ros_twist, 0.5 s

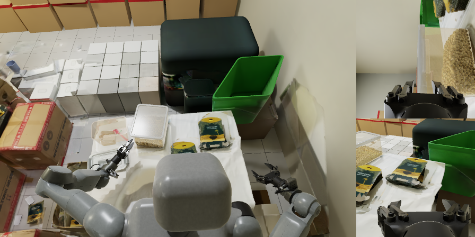R 301 -447 217, 76 31 -57, 39 -92 2, 89. L 535 271 145, 81 -59 -5, -4 2 -100, 40. Camera -81 -16 1346, 54 -1 -84, -5 -100 -2

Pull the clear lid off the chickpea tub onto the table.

right_twist: {linear: {x: 0.000, y: 0.000, z: 0.000}, angular: {x: 0.00, y: 0.00, z: 0.00}}
right_gripper: {position: 0.089}
left_twist: {linear: {x: 0.023, y: -0.017, z: 0.001}, angular: {x: 0.00, y: 0.00, z: 0.00}}
left_gripper: {position: 0.040}
